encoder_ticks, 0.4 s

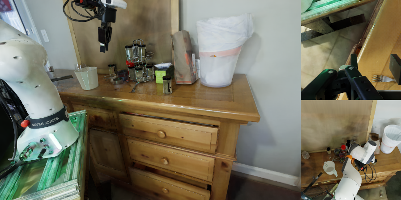R joints 4 -38 15 -145 18 93 30, 255 154 253, -28 11 -95, 31 95 2, 45. Camera 228 -595 325, 25 86 -44, 94 -32 -10
2091,1617,2214,399,2254,3101,2386,45

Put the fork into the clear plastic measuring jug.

2024,1612,2219,331,2382,3206,2613,45
